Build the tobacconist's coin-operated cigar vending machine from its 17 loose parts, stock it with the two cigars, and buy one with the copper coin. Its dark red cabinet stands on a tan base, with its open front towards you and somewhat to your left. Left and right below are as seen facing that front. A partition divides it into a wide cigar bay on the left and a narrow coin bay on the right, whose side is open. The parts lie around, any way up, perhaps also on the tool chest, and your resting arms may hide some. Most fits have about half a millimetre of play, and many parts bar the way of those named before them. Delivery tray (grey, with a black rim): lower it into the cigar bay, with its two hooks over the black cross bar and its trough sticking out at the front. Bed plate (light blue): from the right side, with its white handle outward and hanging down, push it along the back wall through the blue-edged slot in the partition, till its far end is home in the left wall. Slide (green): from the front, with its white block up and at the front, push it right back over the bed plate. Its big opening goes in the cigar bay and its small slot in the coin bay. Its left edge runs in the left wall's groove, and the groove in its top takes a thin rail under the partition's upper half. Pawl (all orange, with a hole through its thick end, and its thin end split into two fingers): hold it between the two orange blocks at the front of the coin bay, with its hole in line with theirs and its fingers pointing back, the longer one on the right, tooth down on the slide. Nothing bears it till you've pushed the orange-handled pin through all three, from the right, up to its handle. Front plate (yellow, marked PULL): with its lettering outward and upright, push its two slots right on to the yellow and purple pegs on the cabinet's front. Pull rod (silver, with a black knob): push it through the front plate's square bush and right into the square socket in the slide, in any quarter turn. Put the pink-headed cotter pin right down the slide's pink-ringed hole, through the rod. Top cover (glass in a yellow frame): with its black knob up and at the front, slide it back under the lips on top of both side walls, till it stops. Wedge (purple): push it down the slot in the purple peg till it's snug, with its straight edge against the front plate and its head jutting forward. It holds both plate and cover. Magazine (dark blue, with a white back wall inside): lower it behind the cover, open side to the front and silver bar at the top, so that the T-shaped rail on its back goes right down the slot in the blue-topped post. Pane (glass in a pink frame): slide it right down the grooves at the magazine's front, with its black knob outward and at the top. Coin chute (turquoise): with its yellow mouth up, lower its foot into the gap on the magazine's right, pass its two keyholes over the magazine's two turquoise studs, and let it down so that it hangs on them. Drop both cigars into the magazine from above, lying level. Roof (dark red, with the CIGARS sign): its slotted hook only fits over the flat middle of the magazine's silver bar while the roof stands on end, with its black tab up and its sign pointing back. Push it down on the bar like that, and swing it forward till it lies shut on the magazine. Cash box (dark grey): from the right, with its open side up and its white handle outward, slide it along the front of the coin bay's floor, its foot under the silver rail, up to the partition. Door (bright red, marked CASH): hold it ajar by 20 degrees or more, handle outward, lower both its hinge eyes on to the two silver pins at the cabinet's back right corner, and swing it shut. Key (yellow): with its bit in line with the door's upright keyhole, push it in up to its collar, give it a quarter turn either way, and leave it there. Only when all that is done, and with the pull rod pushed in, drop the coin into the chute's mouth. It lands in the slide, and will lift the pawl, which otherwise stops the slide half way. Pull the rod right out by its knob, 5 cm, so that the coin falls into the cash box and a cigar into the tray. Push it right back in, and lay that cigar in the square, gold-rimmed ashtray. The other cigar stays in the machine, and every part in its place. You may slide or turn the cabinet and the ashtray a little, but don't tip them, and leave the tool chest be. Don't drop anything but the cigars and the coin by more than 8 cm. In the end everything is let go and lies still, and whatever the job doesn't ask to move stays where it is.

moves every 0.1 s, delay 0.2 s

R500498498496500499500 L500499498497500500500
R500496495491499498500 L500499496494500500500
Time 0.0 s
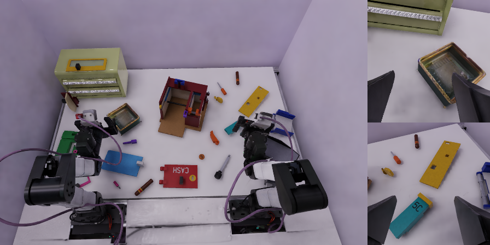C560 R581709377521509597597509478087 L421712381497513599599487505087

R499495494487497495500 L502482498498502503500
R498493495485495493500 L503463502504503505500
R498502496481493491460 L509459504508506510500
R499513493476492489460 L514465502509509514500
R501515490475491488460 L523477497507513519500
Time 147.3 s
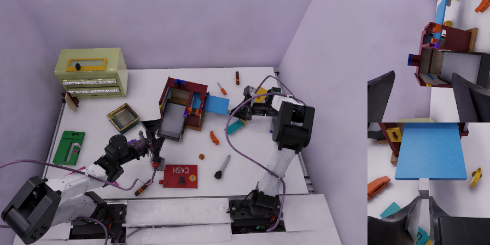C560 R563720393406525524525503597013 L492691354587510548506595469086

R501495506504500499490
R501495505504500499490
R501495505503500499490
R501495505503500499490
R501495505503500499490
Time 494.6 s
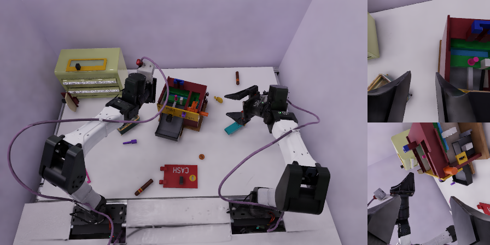C560 R552684379440548564518586453075 L472688403518545587598502479037

L455474509501498499500
L469478505
L470478505502500499500
L467480505501500499500
L459480508501499499500
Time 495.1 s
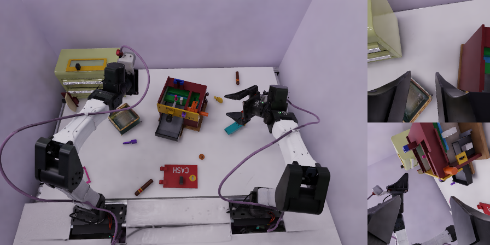C560 R552684379440548564518586453075 L455683408513548587599501485037

L466481507
L467485507501499499500
L468490507500499499500
L461490509499499499500
L466492509
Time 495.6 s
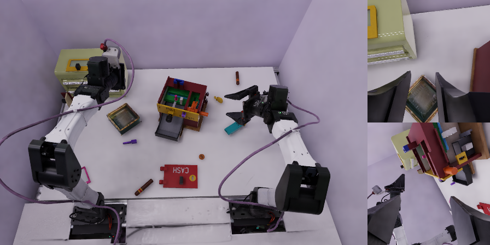C560 R552684379440548564518586453075 L442679411511548587599500488037

L466497509498499500500
L468500508498499500500
L460499510498499500500
L466499508
L465498508499499500500
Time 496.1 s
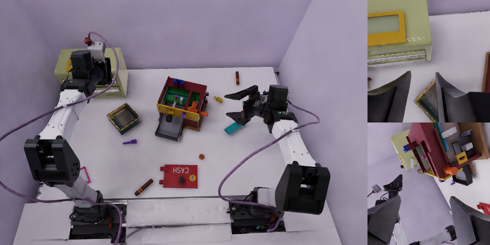C560 R552684379440548564518586453075 L427676414506549587600500493037

L467497508499499499500
L460496510499498499500
L465497508
L465498508500498500500
L468498509500499500500
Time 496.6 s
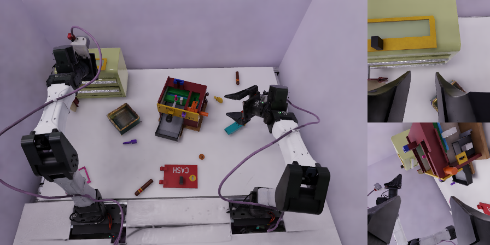C560 R552684379440548564518586453075 L411675418501550586600499499037

L467496511502499500500
L465496511502498500500
L475498506
L483500508501500500500
L488502509
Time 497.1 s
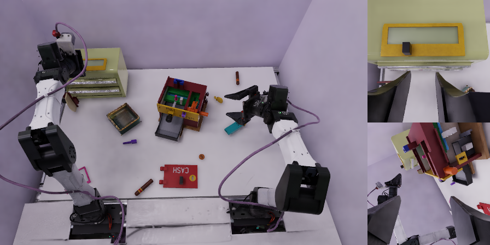C560 R552684379440548564518586453075 L399675421498550587600500503037

L488503509501500499500
L487505508
L487504507
L488501507
L489499508501500500500
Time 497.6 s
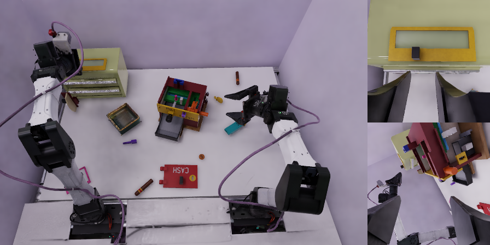C560 R552684379440548564518586453075 L396677424497551586600499503037

L489500507
L490500506
L492501503
L494500501
L495499501
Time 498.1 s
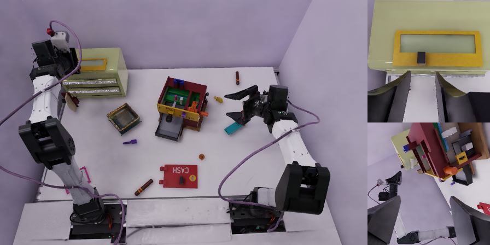C560 R552684379440548564518586453075 L394677426497551586600500504037

L496498501
L496498501
L497499501
hold
hold
